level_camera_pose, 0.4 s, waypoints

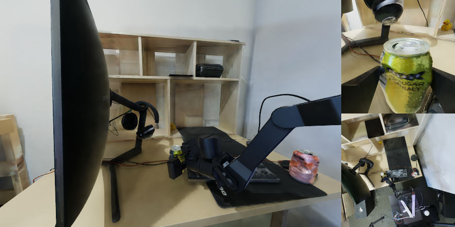R 28 268 434, -60 25 76, 78 0 62, 64. Camera 343, 0 16 99, 100 0 0
R507567359440525576578500562064

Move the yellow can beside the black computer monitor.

R500561360437525574576500565060
